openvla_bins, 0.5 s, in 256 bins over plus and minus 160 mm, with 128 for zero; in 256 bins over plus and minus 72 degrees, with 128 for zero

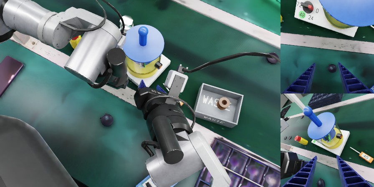R 28 -24 732, -16 -58 80, 88 28 38, 49. L -93 -35 793, 1 15 99, 93 36 -7, 55. Camera 869, 0 -32 -95

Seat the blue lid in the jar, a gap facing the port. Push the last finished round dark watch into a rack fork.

124 64 129 130 147 72 135 118 189 152 115 118 89 155
